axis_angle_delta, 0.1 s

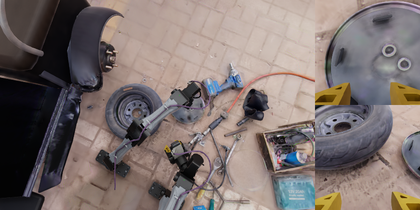R 252 -58 152, 45 75 -48, 85 -52 -2, 42. L 511 -1 96, 28 -6 -96, -9 -100 4, 32. Camera 197 -24 1295, 17 12 -98, 50 -86 -1

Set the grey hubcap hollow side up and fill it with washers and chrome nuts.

right position: 0.0 0.0 0.0; rotation: 0.17 0.99 0.02 0.1; gripper: 4.3
left position: 0.4 3.7 1.7; rotation: -0.25 -0.58 0.78 4.0; gripper: 3.3
